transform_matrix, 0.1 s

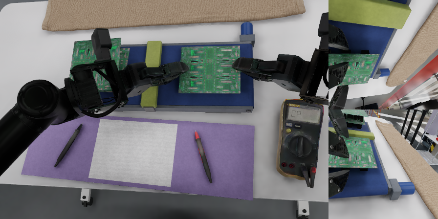R 516 -245 76, 41 72 -56, 1 -61 -79, 25. L 512 -106 70, 44 -70 -56, 1 -62 78, 25. Camera 156 -200 752, 34 18 -92, 7 -98 -17
right matrix: 0.912 0.012 0.409 0.516 -0.316 -0.615 0.723 -0.245 0.260 -0.789 -0.557 0.076; gripper: 0.025
left matrix: 0.898 0.015 0.439 0.512 0.352 -0.620 -0.701 -0.106 0.262 0.785 -0.562 0.070; gripper: 0.025

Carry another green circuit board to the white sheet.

right matrix: 0.910 0.010 0.415 0.518 -0.321 -0.616 0.719 -0.247 0.263 -0.788 -0.557 0.078; gripper: 0.026
left matrix: 0.899 0.015 0.439 0.512 0.354 -0.616 -0.704 -0.104 0.260 0.787 -0.559 0.072; gripper: 0.026
